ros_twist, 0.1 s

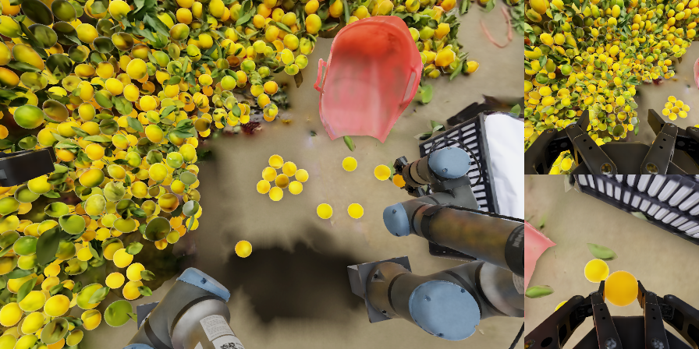R 320 -486 126, 1 -24 -97, -97 -23 4, 47. L 380 378 606, 49 -2 -87, -2 -100 0, 88. Camera 239 94 958, 20 -11 -97, -16 -98 8

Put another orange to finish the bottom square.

right_twist: {linear: {x: -0.066, y: 0.196, z: 0.129}, angular: {x: 0.04, y: 0.08, z: 0.71}}
right_gripper: {position: 0.007}
left_twist: {linear: {x: 0.000, y: 0.000, z: 0.000}, angular: {x: 0.00, y: 0.00, z: 0.00}}
left_gripper: {position: 0.088}
